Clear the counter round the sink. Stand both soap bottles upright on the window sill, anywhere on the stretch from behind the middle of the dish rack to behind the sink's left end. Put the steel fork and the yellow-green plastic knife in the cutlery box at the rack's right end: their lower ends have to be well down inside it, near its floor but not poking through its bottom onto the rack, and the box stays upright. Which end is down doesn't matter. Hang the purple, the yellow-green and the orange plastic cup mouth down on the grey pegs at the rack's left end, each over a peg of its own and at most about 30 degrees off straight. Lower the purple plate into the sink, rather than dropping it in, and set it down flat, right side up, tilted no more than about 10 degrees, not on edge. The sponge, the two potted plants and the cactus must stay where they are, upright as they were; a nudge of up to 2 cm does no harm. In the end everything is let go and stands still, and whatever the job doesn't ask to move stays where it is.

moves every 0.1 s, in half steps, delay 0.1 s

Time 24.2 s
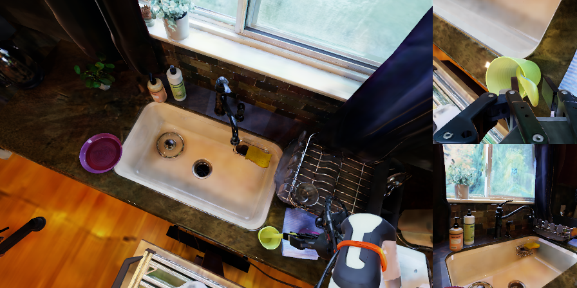C571 R562701236443580515582557507034e508579191

R498500499498498499467
R500500500500500500469
R500500500500500500481
R500500500500500500491
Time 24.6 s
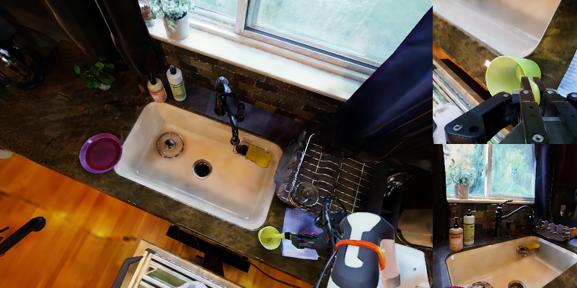C571 R562701236443581514582557507009e508579191

R499500502500498500492
R503474499500500500492
R506448499500500500492
R507424500
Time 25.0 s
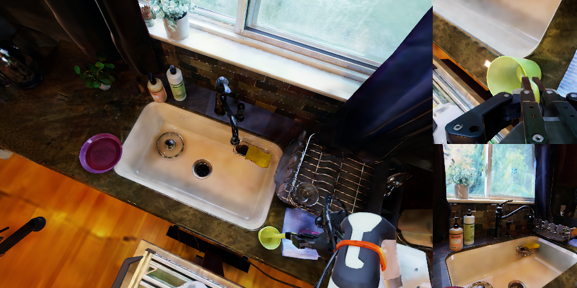C571 R562698236443581515582557507008e508578191

R507424500
R510432499
R510432499
R522422500
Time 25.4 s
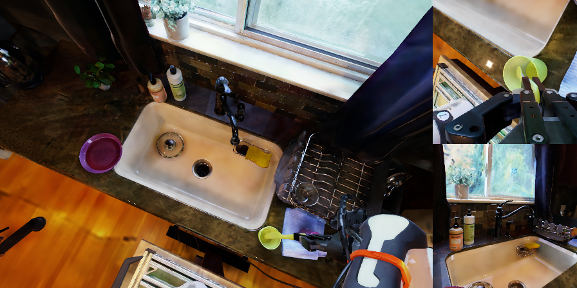C571 R564683237443581515582557507008e504576187

R534416504
R548408504
R554408505
R550420505
